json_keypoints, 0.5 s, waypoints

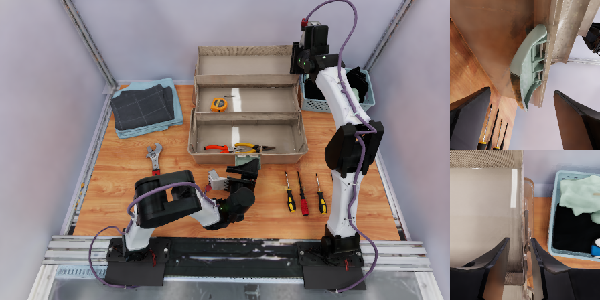R 606 -228 230, 84 1 -54, 2 -100 0, 26. L 264 -66 86, 97 -16 -17, 16 -6 99, 78. Camera -114 12 854, 50 2 -86, 2 -100 -2
{"right": {"points": [505.4, -229.3, 295.3, 605.7, -204.7, 229.9, 606.5, -250.5, 230.0]}, "left": {"points": [147.0, -47.3, 105.5, 271.6, -69.0, 133.6, 256.0, -63.5, 37.4]}}

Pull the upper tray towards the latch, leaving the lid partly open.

{"right": {"points": [505.8, -230.4, 294.4, 606.2, -218.1, 229.1, 606.7, -238.1, 229.1]}, "left": {"points": [151.0, -50.3, 109.2, 270.0, -66.7, 100.7, 267.0, -66.1, 80.9]}}
